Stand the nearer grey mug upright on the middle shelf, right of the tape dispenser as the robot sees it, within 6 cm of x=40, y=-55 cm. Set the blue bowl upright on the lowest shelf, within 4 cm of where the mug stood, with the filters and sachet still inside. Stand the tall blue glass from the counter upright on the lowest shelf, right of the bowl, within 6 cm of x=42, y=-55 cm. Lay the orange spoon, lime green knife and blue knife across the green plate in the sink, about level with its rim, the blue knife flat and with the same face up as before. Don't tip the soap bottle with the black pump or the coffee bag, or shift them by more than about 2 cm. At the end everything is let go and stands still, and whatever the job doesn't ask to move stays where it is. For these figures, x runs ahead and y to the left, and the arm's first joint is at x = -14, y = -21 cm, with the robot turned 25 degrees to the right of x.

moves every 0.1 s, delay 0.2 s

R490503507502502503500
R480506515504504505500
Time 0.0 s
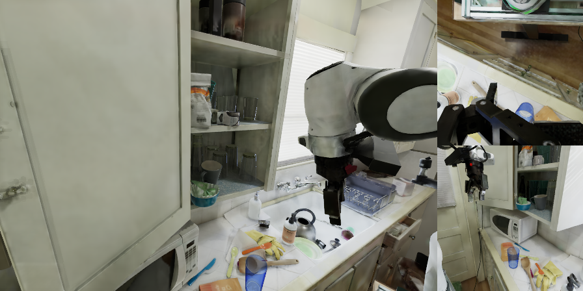C516 R577572342531595502440522423088e660514286

R462511529509508510500
R449515540512511513500
R438519549515514515500
R434520554517515515500
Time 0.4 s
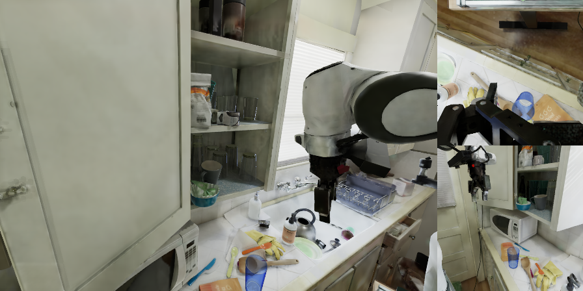C516 R571573346524597506437521425088e659513287

R431521557519516514500
R431521558520516513500
R431519558521516513500
R431517559521516513500
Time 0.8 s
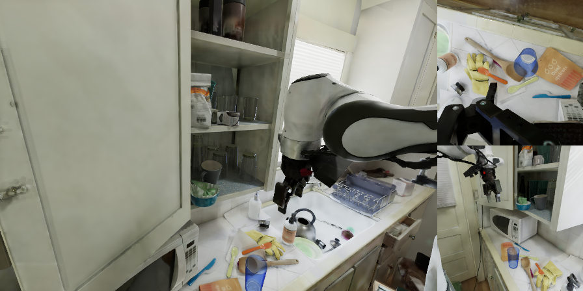C516 R552579361509598520424520439088e650510289

R432512561521515514494
R432508562521514515494
R436500565520512518487
R440495566520511520492
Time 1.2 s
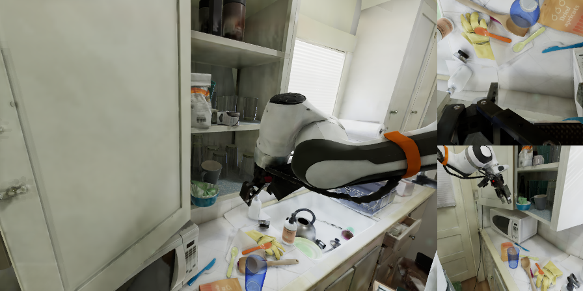C516 R533584377501591541413520455085e638507294

R451484567518509523480
R460476566517507525486
R470470567516505527473
R477467567515504528484
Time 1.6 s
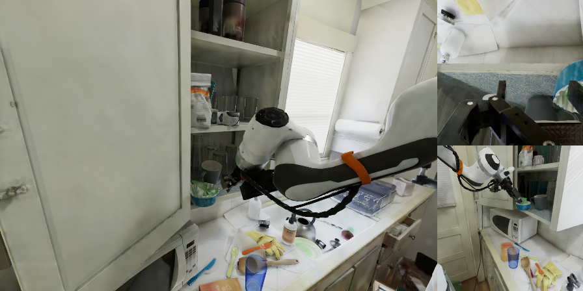C516 R517583396488580559406510468066e627505302

R479477567512503525475
R477487566510503522485
R476501556506502515492
R474510547502501510500
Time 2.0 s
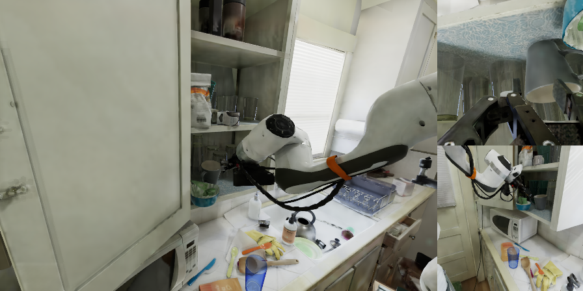C516 R512575416473564572404490472038e623505308

R477509530500499507500
R481503518499499505500
R486498510500499504500
R491499505
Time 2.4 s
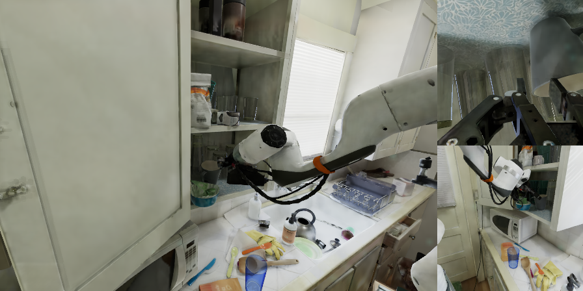C516 R508577428469558575405483473034e619506319

R494499503
R495499503
R496499503
R498499503
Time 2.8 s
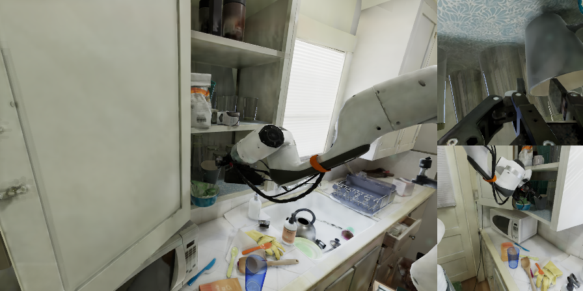C516 R506577429467558575406481473034e618506322

R499498503
R499498501
R499498500
hold
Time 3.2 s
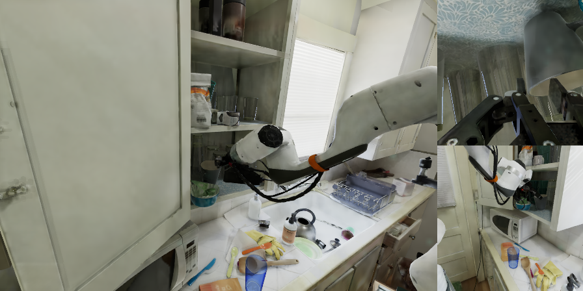C516 R505577430467557575406480473034e618506323

hold
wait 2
R499502510502502497500
R497504522505504495500
R495508527505505496500
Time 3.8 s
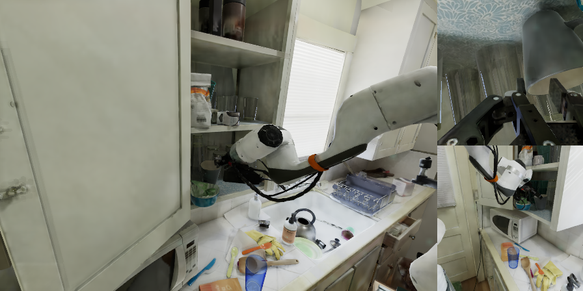C516 R505577430466557575406480473034e618507324

R491513528503504498500
R492512521
R493508513
R496504507500502499467
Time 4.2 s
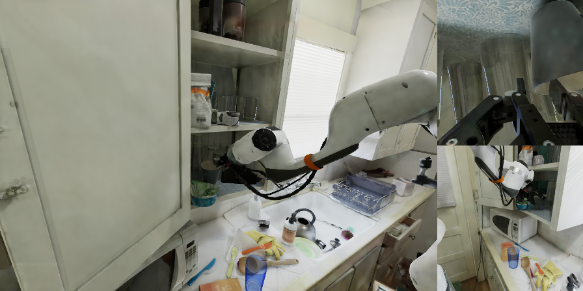C516 R504578436470555578405484474034e617508329

R498500503500502499467
R499499501501502498470
R500499500501502498480
R500500500500501498490
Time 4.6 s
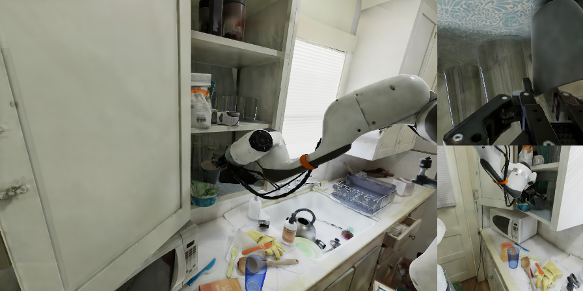C516 R503580438469555578405484474015e616509333

R500501500500501499492
R500501500500500499491
R501501501500500499491
R501502501
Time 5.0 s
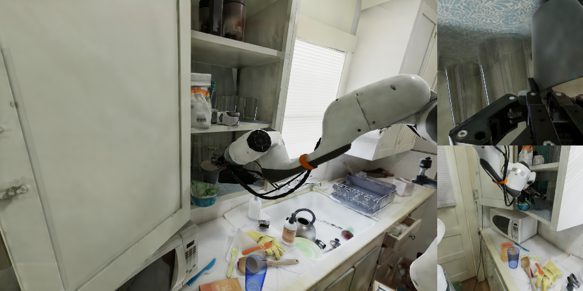C516 R503580438471555579404485475009e616509333

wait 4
R501502501
R501502501
R501502501
R501502501
R501502501
R501502501
R501502501
R501502501
R501502500
R501502500
R501502500
R501502500
R506491498
R511480496499501500491
R528474496
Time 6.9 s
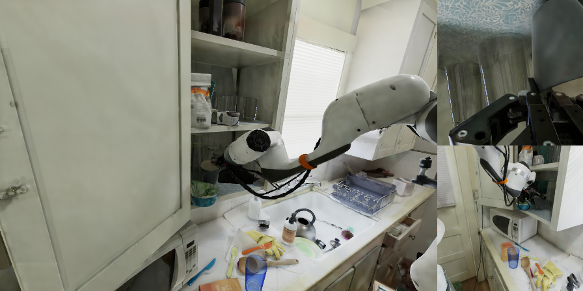C516 R503580438471555579404485475009e616509333

R544468495500501500491
R563462492502502501491
R578456488503503502491
R581446474504504502491
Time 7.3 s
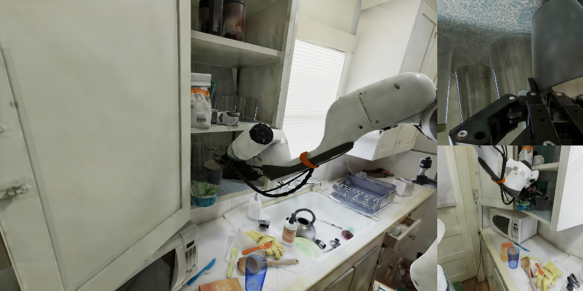C516 R509579440474560576404486477009e617508329

R580437461504505502491
R569428443504505503491
R559423431504505503491
R551421424503505503491
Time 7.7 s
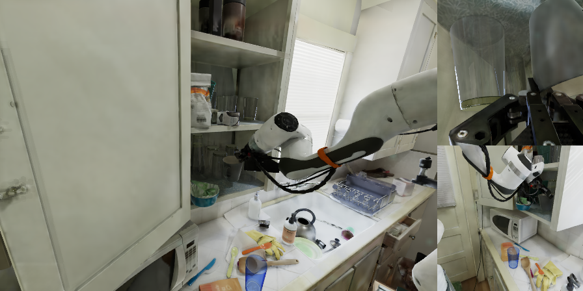C516 R530571439477563575403487481009e624505313

R546421421503505503492
R542419424502505503492
R539418429502505503492
R536412443502505503492
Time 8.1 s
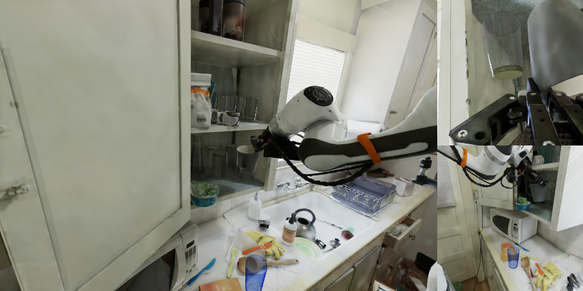C516 R543552422481564575402488485009e638508291

R532406455502506503492
R525400478502506504492
R517397496501506504492
R508400518500505504492
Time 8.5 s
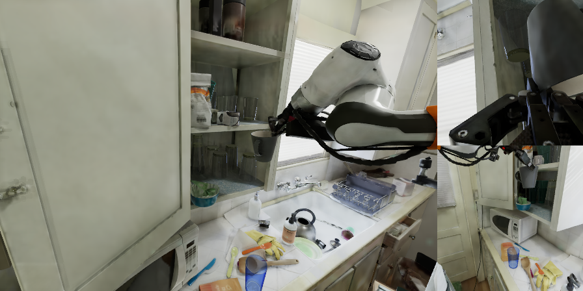C516 R553532406485565575401489490009e649513280

R500403535500506503492
R490419550500506503492
R482433558500506503492
R474457564499506503492
